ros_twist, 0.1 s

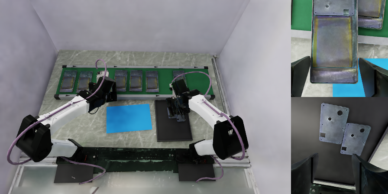R 223 -220 62, 26 8 -96, 24 -97 -2, 59. L 308 175 122, 73 7 -68, 7 -100 -3, 80. Camera -181 -15 962, 49 -3 -87, -1 -100 3

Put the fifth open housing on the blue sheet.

right_twist: {linear: {x: -0.019, y: -0.054, z: -0.014}, angular: {x: 0.00, y: 0.00, z: -0.27}}
right_gripper: {position: 0.060}
left_twist: {linear: {x: 0.057, y: 0.076, z: -0.064}, angular: {x: 0.07, y: 0.24, z: -0.05}}
left_gripper: {position: 0.062}
